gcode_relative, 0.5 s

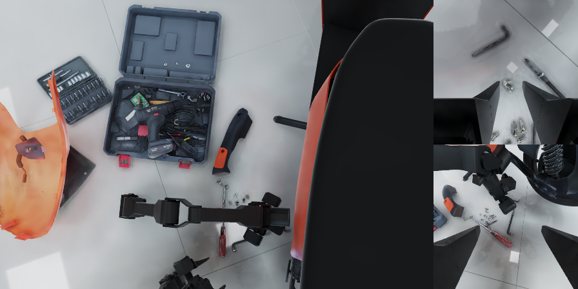R 177 -162 273, 76 2 -65, 2 -100 -1, 86. L 411 -142 50, 17 -30 -94, -86 -51 1, 32. Camera 296 23 1217, 9 15 -98, 86 -51 0

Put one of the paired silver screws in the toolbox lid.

T2 G91 G1 X2.9 Y1.2 Z-33.6 A-0.1 B0.0 C5.2 S32.5
